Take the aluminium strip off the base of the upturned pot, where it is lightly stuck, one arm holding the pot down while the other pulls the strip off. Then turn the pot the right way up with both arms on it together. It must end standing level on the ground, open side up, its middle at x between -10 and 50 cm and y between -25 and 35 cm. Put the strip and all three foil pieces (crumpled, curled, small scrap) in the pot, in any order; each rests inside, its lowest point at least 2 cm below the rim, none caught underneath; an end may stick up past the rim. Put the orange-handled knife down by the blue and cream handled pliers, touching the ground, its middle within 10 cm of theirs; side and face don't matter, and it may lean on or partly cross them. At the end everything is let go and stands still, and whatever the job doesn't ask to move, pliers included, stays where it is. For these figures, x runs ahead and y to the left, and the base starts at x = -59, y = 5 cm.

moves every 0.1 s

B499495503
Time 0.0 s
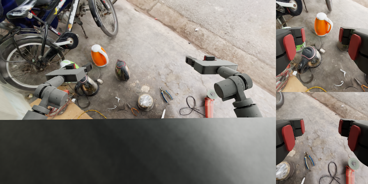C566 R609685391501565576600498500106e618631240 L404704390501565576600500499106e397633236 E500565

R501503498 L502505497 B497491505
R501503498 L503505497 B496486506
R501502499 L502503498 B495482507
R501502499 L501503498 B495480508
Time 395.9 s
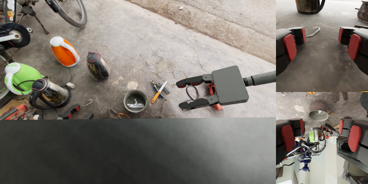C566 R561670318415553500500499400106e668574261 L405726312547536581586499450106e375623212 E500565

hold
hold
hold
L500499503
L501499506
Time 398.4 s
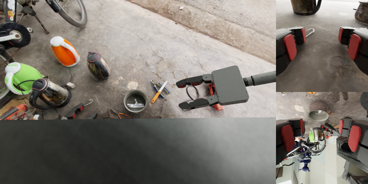C566 R561670318415553500500499400106e668574261 L412726312547536581587499450106e383624208 E500565

L502500499
hold
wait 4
L500501500
L500501499
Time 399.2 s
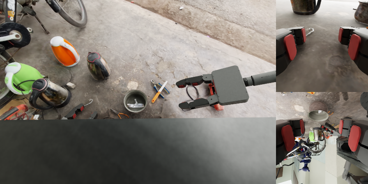C566 R561670318415553500500499400106e668574261 L412726312547536581587499450106e383624208 E500565

L500501499
L500501500
L500502500
L500500500
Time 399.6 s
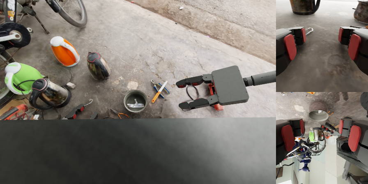C566 R561670318415553500500499400106e668574261 L413727311547536581587500450106e383624208 E500565

L500500500
L500501499
hold
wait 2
L495499502
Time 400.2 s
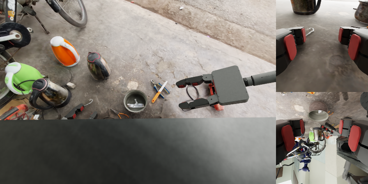C566 R561670318415553500500499400106e668574261 L412726312547536581587500450106e383624208 E500565

L491498504
L491498504
L494499503
L494499504
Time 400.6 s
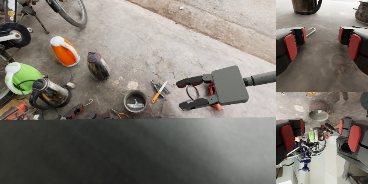C566 R561670318415553500500499400106e668574261 L410726312547536580586499450106e381624209 E500565

L493499505
L493499505
L494499504
L495500504
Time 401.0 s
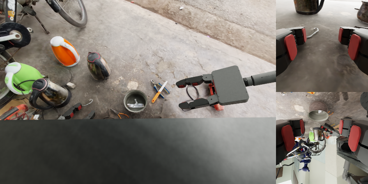C566 R561670318415553500500499400106e668574261 L408726314547536580586499450106e379624211 E500565

L495500504
L497499502
L498499502
L499500503
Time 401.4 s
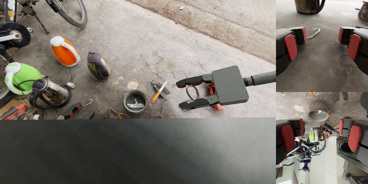C566 R561670318415553500500499400106e668574261 L406726315547536580586499450106e378624213 E500565

L499500504
L499500504
L498500504
L498500504
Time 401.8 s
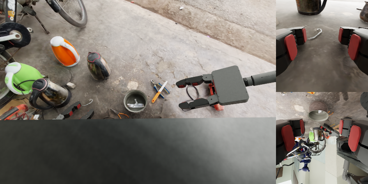C566 R561670318415553500500499400106e668574261 L405726317547536581587499450106e377624214 E500565

L499500504
L499500502
L500499502
L501499503e506502503
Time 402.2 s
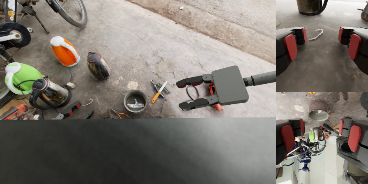C566 R561670318415553500500499400106e668574261 L405726318547536581587499450106e377624215 E500565

L502501503e506502504
L504500503
L502500503
hold
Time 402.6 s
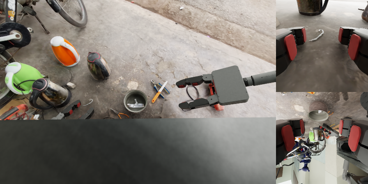C566 R561670318415553500500499400106e668574261 L405726319547536581587500450106e379625216 E500565

hold
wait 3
L504500498
L508500497
L507500497
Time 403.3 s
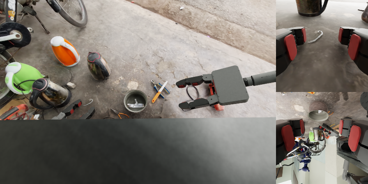C566 R561670318415553500500499400106e668574261 L407726320547536581587499450106e380625215 E500565

L506500496
L507500496
L507500497
L504499498
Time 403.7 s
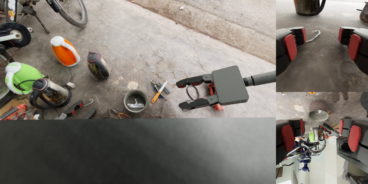C566 R561670318415553500500499400106e668574261 L410726319547536581587499450106e382625213 E500565

L504499498
L504500497
L505500497
L504500498
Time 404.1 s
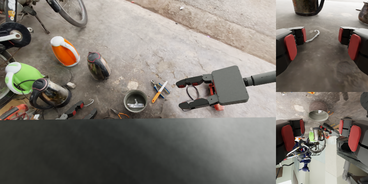C566 R561670318415553500500499400106e668574261 L411726318547536581587499450106e384625211 E500565

L504500498
L503500498
L503499499
L503499499
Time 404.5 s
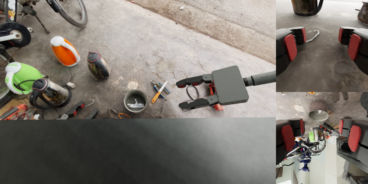C566 R561670318415553500500499400106e668574261 L413726317547536581587499450106e385625211 E500565

L504500498
L502500498
L502500499
L503499499
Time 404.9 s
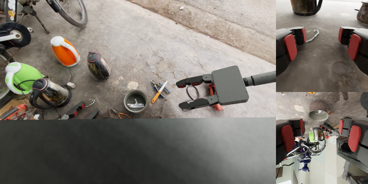C566 R561670318415553500500499400106e668574261 L414726317547536581587499450106e386625210 E500565

L503499498
L503500498
L504500498
L503500499
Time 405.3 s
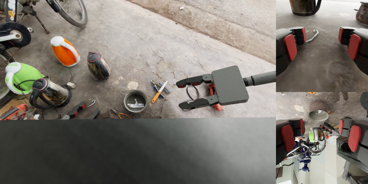C566 R561670318415553500500499400106e668574261 L415726316547536581587499450106e387625209 E500565

hold
hold
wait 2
L503500498
L506500496
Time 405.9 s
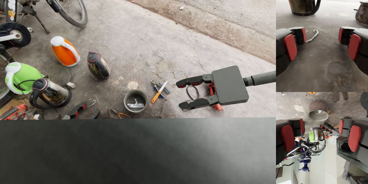C566 R561670318415553500500499400106e668574261 L416726315547536581587499450106e387625209 E500565

L505500497
L505500498
L505500497
L506499497
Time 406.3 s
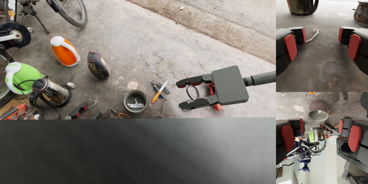C566 R561670318415553500500499400106e668574261 L418726314547536581587500450106e389625207 E500565

L505500497
L505500497
L504500497
L504500497
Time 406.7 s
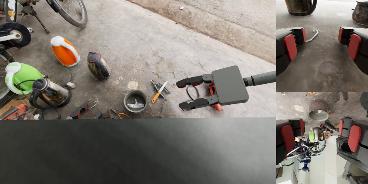C566 R561670318415553500500499400106e668574261 L420726313547536581587500450106e390625206 E500565

L504500498
L504500498
L503500498
L503499498
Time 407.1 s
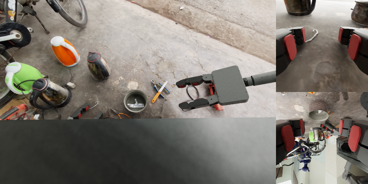C566 R561670318415553500500499400106e668574261 L421726313547536581587500450106e391624205 E500565

L503500498
L502500499
L502500499
L503499498
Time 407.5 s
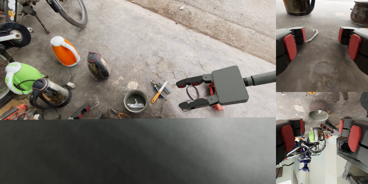C566 R561670318415553500500499400106e668574261 L422726312547536581587500450106e392624205 E500565

L504500498
L504500498
L503499498
L502500498
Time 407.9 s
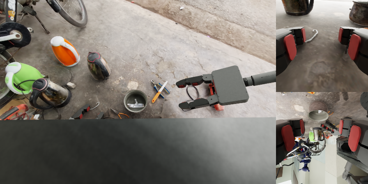C566 R561670318415553500500499400106e668574261 L424726311547536581587500450106e393624204 E500565

Le505501503
Le505501503
hold
hold
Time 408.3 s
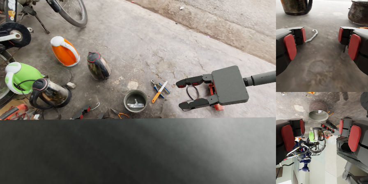C566 R561670318415553500500499400106e668574261 L424727310547536581586500450106e394624204 E500565

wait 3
L500496500
L500493500
L498494502501502501500
L495496504502504501500
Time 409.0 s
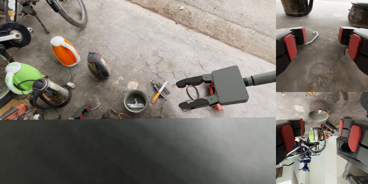C566 R561670318415553500500499400106e668574261 L424725311547536580586499450106e395624203 E500565

L494496506502504501500
L494495507502504501500
L495496506502504501500
L495497505501503501500
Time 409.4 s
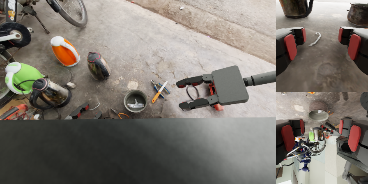C566 R561670318415553500500499400106e668574261 L421724312552535578583501445106e389625207 E500565

L496497504501502501500
L497498503501502501500
L497498504501503501500
L497498504
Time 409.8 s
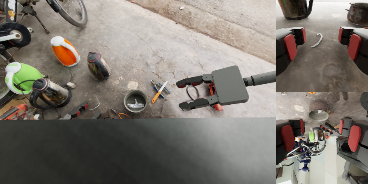C566 R561670318415553500500499400106e668574261 L420723314554535577581503442106e386625209 E500565

L497498504502502500500
L497499503e493501512
L497498504501502501500
L498498503
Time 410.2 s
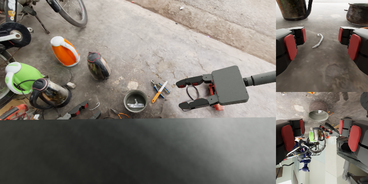C566 R561670318415553500500499400106e668574261 L419723315556534576580503440106e383625213 E500565

L497498503501502501500
L497498503
L497498503501502500500
L498499503501502500500e491500514
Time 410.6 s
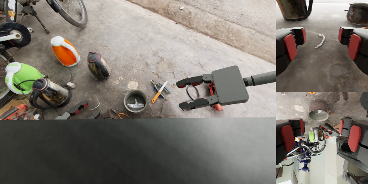C566 R561670318415553500500499400106e668574261 L418723316557534575579503438106e380625216 E500565

L497498504502502501500
L498498503
L499498503
L500499502
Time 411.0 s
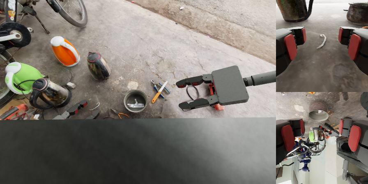C566 R561670318415553500500499400106e668574261 L417723317558533574578505437106e379625219 E500565

L500499501
hold
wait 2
L501500500500501500500
L502501500
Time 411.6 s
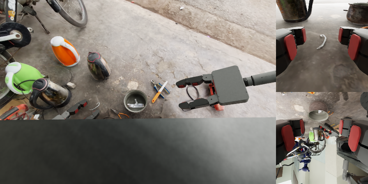C566 R561670318415553500500499400106e668574261 L418723317559533574577505437106e378625219 E500565

L502502501
L503502501
L503501502500501500500
L503502501e497500512
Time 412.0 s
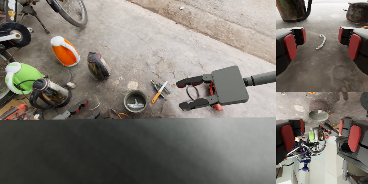C566 R561670318415553500500499400106e668574261 L419724317559533573577505436106e378625222 E500565

L503502501
L503502501
L503502501500501500500e494499514
L503501501e494498516
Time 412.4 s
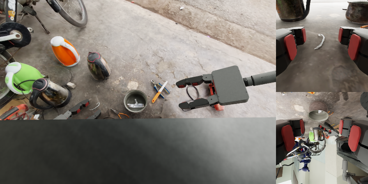C566 R561670318415553500500499400106e668574261 L420725317560533573576505435106e377625225 E500565

L502501501
L503502501500501500500e492497518
L503502501e491497519
L503501502e490497516
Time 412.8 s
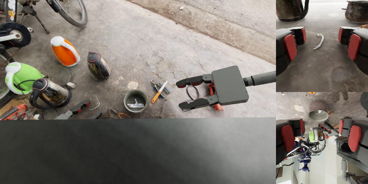C566 R561670318415553500500499400106e668574261 L421726318560533572576505435106e377625229 E500565

L503501502500501499500e490497512
L503501501e489497509
L501501501e490497503
L500502500e491498499
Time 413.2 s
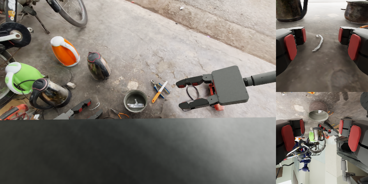C566 R561670318415553500500499400106e668574261 L423725319561532572575504434106e374624233 E500565

L499502500
L499503500
L500502500
L500503499
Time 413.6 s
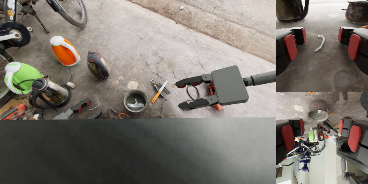C566 R556668319415553500500499400106e663572262 L417724322561532572575505434106e368623235 E500565

L500503499
L500502500
L499502500
L499503500
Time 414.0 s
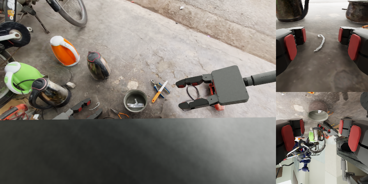C566 R556668319415553500499499400106e663572262 L417724322561532572575505434106e368623236 E500565

L500503500
Re500502501 L500503500e497503499
L500500500
L500500500
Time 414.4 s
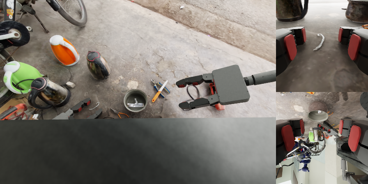C566 R556667319415553500499499400106e664572262 L418723322562532572575505434106e367623235 E500565

hold
hold
L499501499
L498503498
L499502498
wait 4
L500501499
L500503499
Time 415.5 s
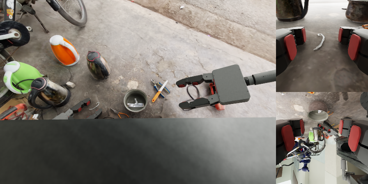C566 R556666319415553500499499400106e664571262 L417723322561532572575505434106e367623235 E500565

L499503499500500500483
L499502499500500499483
L499502498500500499494
L500503498500501500481
